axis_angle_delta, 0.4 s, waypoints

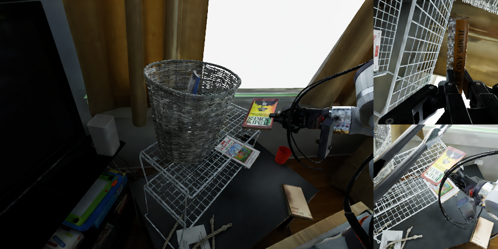R 426 -69 490, 74 58 -35, 16 35 92, 15. Camera 22 457 869, 73 -31 -61, -35 -94 6

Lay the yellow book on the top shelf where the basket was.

position: 9.0 4.3 -1.7; rotation: -0.08 0.94 0.32 13.0; gripper: 0.0
